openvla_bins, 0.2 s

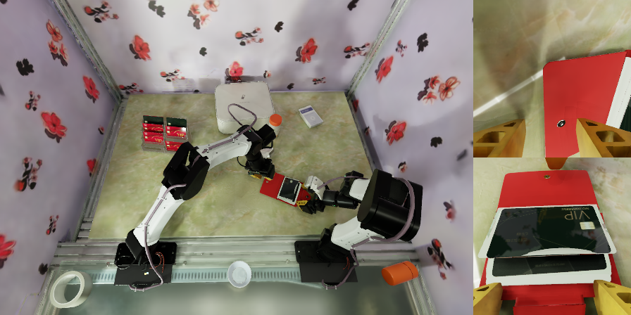R 251 144 886, -74 0 67, 42 -78 46, 65. L 112 78 916, 38 63 68, 84 8 -54, 36. Camera 851, 0 -50 -86

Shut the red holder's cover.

128 128 128 128 128 128 181 128 128 128 128 129 128 98
